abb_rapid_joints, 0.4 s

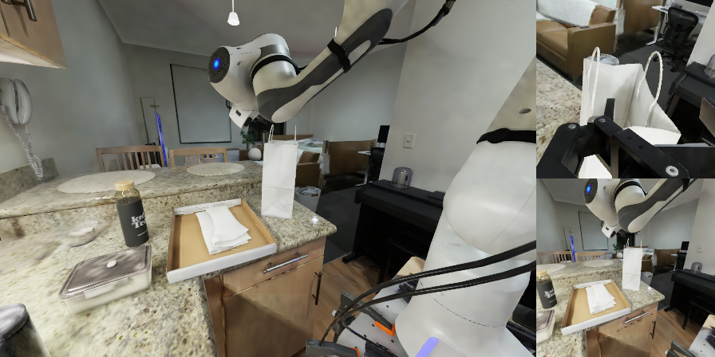R joints 4 -11 18 -127 -75 105 -75, 564 -15 436, 47 -84 -27, -84 -52 16, 81. Camera 11 433 418, 77 -57 -29, -59 -80 2
MoveAbsJ [4.1,-11.3,18.0,-126.6,-75.4,105.0,-74.9], vmax, fine, tool0;
g_MoveTo 81.2;

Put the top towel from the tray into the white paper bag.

MoveAbsJ [5.0,-13.6,18.4,-126.4,-72.3,103.7,-77.9], vmax, fine, tool0;
g_MoveTo 89.8;
